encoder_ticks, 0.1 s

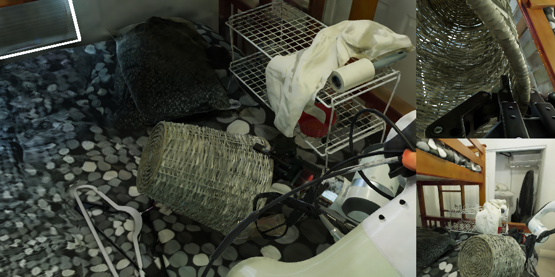R joints -53 45 37 -123 72 90 -61, 507 132 282, 11 94 32, 5 -33 94, 11. Camera -244 21 990, 71 23 -67, 29 -96 -1
1440,2559,2470,643,2862,3067,1352,11

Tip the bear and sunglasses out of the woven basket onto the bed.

1432,2565,2466,645,2867,3055,1369,0
